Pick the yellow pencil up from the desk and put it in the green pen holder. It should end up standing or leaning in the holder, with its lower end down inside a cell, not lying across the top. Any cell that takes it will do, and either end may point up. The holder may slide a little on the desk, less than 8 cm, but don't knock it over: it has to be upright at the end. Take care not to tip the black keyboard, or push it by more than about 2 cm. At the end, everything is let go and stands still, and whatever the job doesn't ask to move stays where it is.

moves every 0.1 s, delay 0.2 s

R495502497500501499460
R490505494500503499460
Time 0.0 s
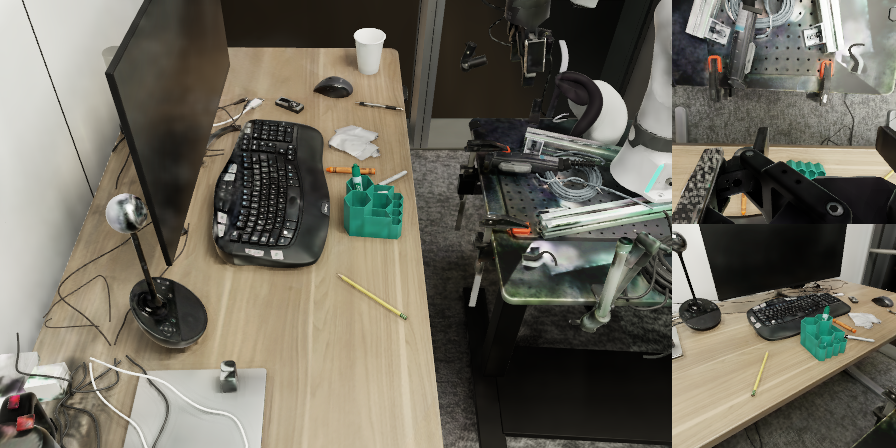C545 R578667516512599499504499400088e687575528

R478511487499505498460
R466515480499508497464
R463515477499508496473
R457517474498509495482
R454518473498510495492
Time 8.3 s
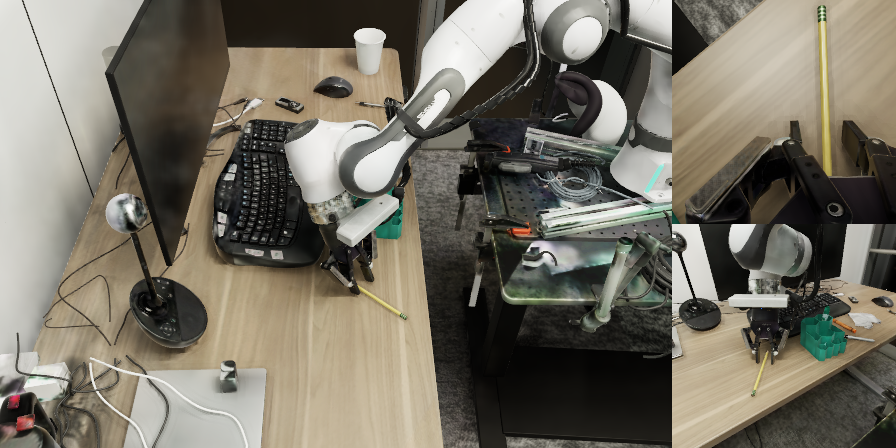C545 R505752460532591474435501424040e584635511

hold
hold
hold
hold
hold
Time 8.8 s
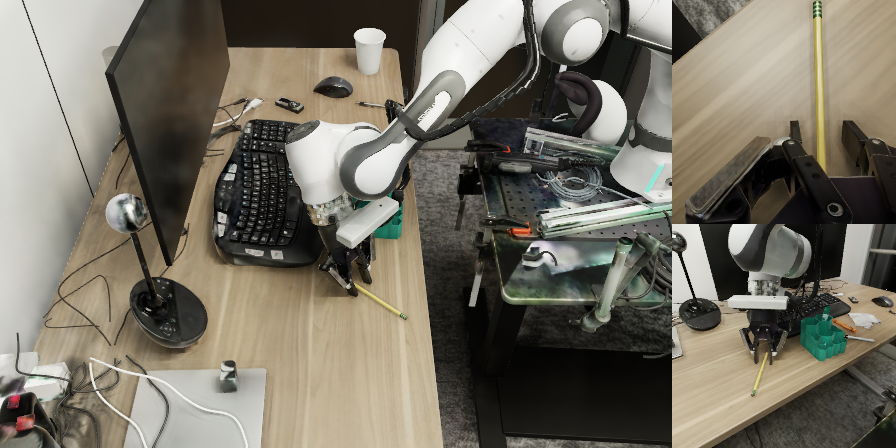C545 R504753459531591474436500424040e584635511

R501500501500500500460
R501500501500500499460
R501500501500500499463
R501500501500500499472
R502501501500500499481
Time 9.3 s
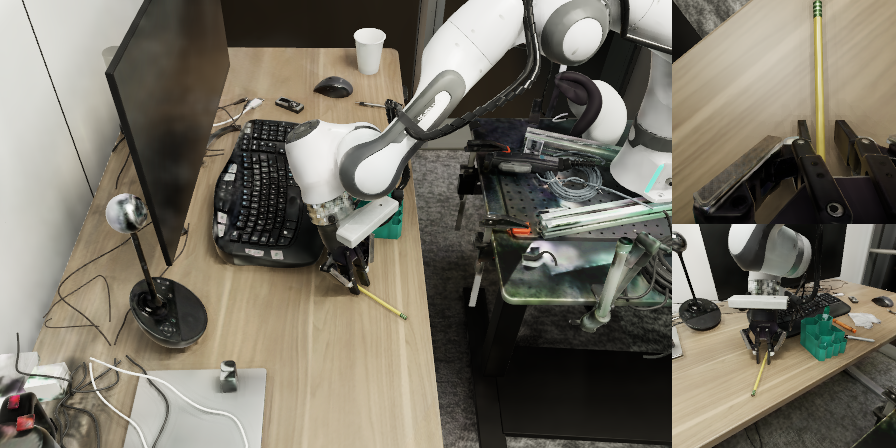C545 R504753459531592474436500423023e584635511

R502501501500500499491
R501500501500500499495
R501500501500500499495
R501500501500500499495
R501500501
R501500501
R501500501
R501500500
hold
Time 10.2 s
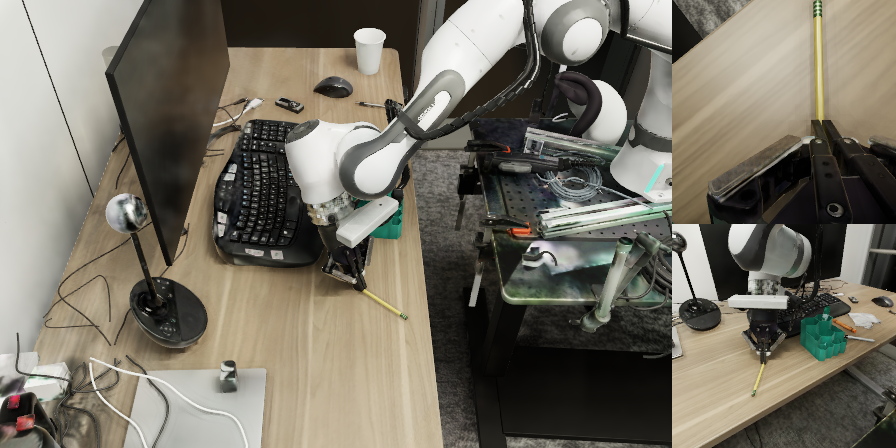C545 R504753459531591474436500423005e584635511

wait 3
R500494501
R500487501501501501495
R500470507506503505495
R500453512511504509495
R502437522517506514495
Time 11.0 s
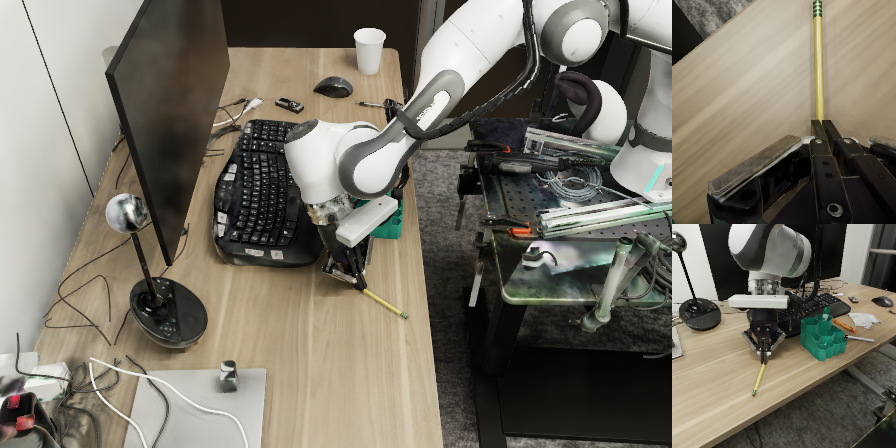C545 R504753460531591474436500423005e584634511

R507428528521507517495
R512427534523508518495
R516430539523509518495
R519437542523509518495
R519443543522509519495
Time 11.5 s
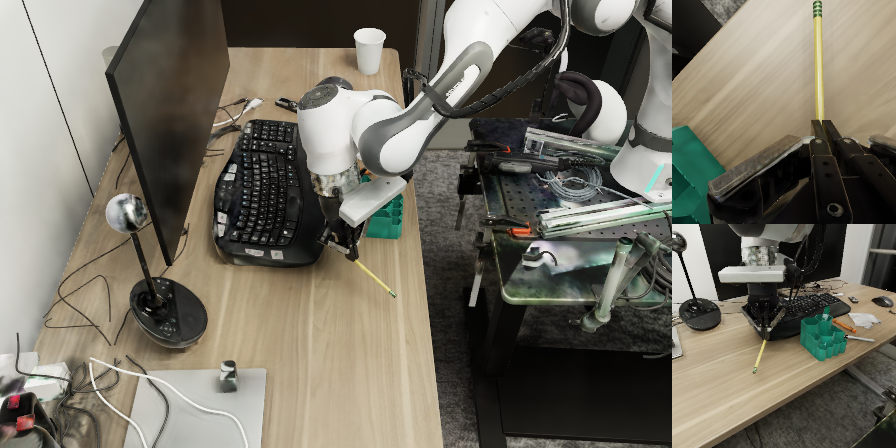C545 R500734466515598491431504428005e592617508

R520448541521509519495
R520450539520508519495
R520453536520508519495
R519455534519508519495
R519458531518507519495
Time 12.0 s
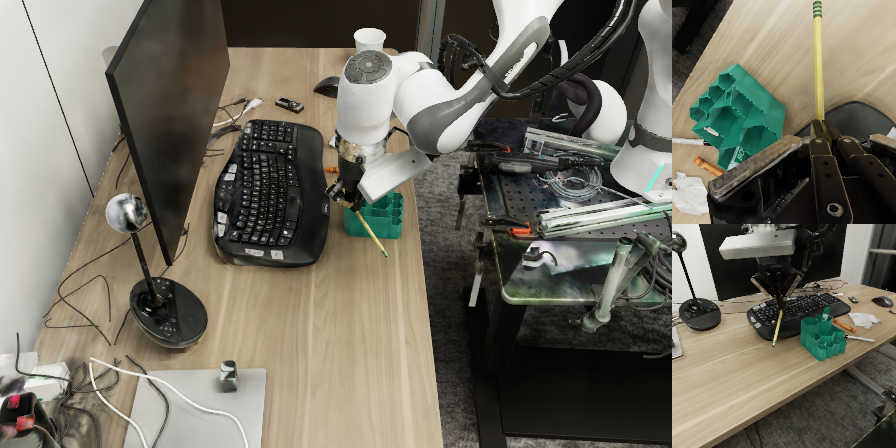C545 R500714481494598520423508437005e606598504

R519460529518507519495
R520464527517506519495
R521467525516506517495
R521474520512505513495
R519480514509504510495
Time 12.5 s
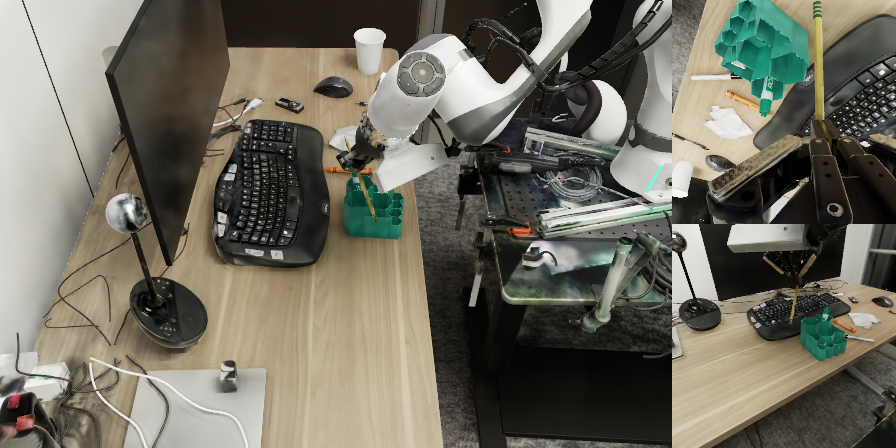C545 R502700492475585547416505446005e617590501

R517488509504502506495
R515493505501501504495
R513496503
R513497503
R513497501
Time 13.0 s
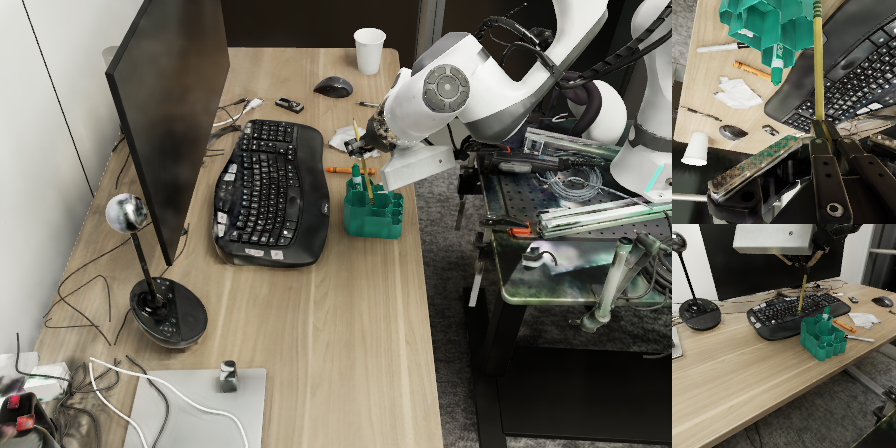C545 R504694496469576557413502451005e621588500

R513497501
R512498500
R510500500
R506502500
R501503500
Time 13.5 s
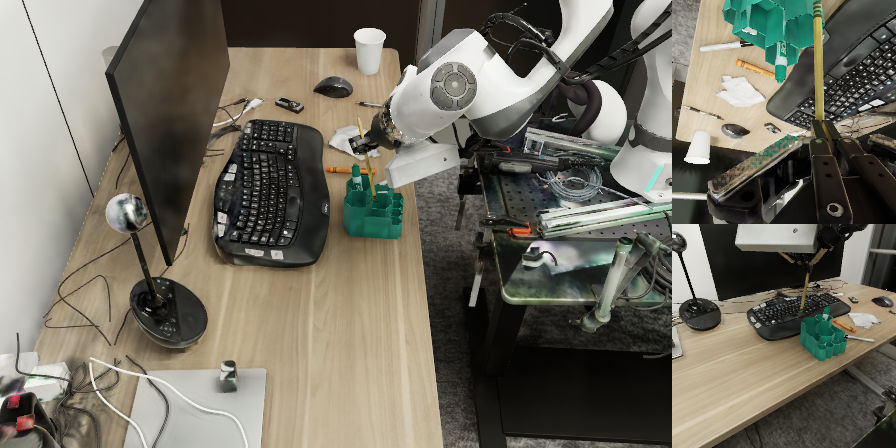C545 R506693497469576557413501451005e623586501

R498503500
R496502499
R496501499
R497501499
R497501499
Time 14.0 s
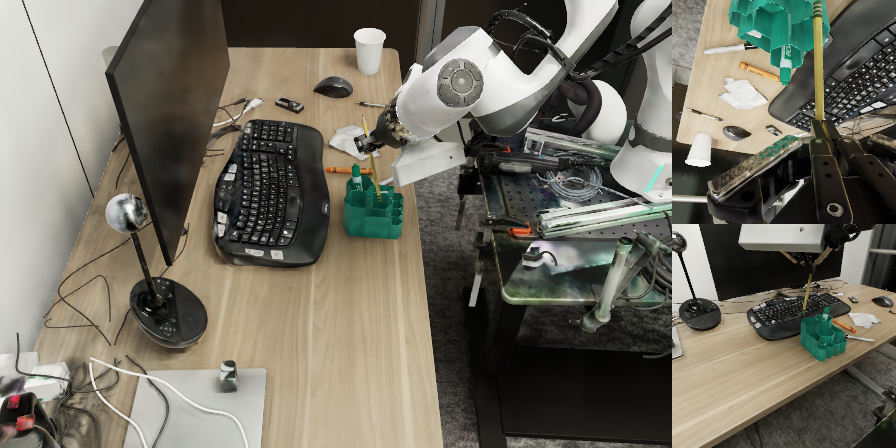C545 R508693497468577556413500450005e624585503

R497501499
R497501500
R497501500
R497501500
R495500504503500501495
R493499508504500501495
R488499516508500503495
R485499522510500505495
R483502525512501507495
R482505526513501507495
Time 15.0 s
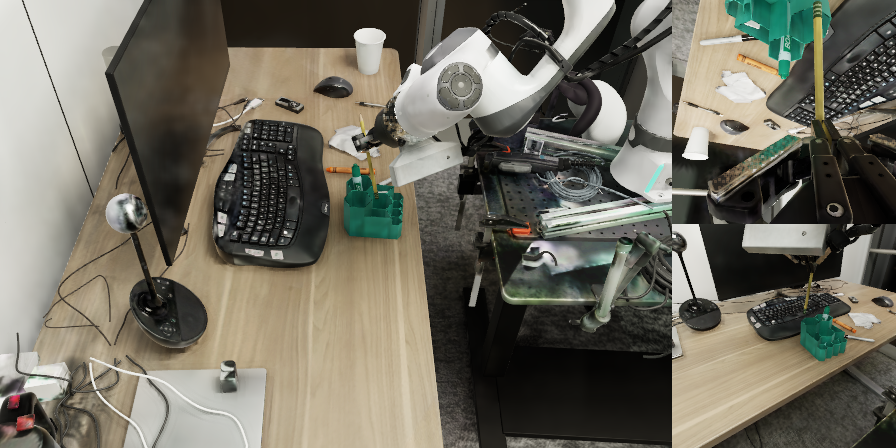C545 R506693500466574559414501449005e623586502

R485513520513501507495
R488519514512501506495
R492524505508501505495
R495526499505501503495
R496527495503500502495
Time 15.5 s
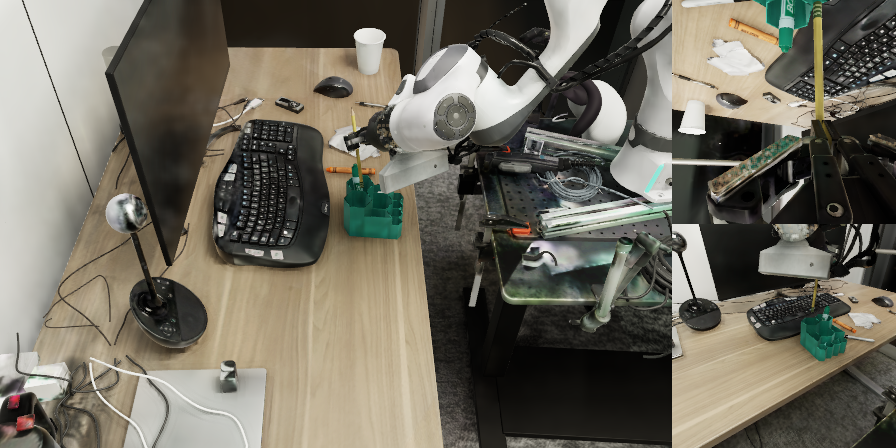C545 R501698509461561569413501450005e619590498

R497528494
R498532493
R498533493
R498526494
R498523493
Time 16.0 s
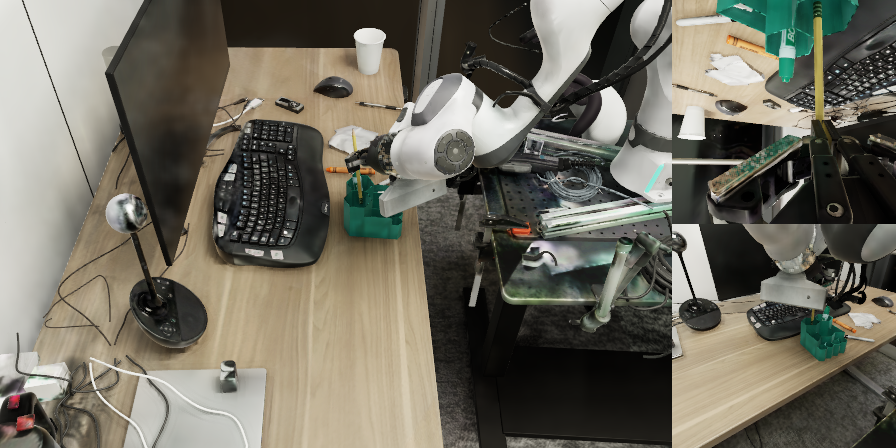C545 R502709508460559570413501450005e616595493

R497520493
R498518493
R498516494
R498514494
R498512495
